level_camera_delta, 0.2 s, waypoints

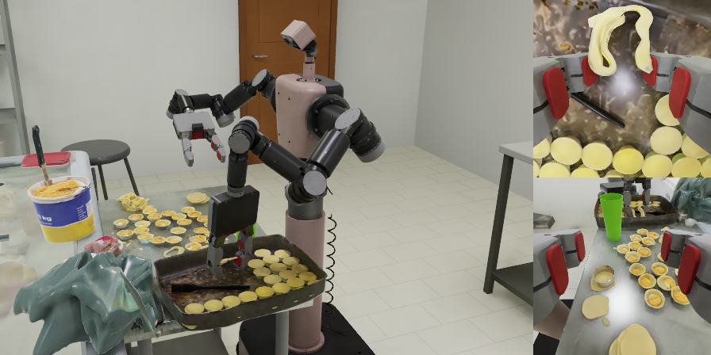R -218 642 1948, 32 41 -85, -94 3 -34, 105. L -112 818 1449, -11 98 15, 79 -1 62, 56. Base. Camera 845, 0 34 94, 100 0 0

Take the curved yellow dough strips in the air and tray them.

R500500500500500500501 L501505499500500500499 B500500500
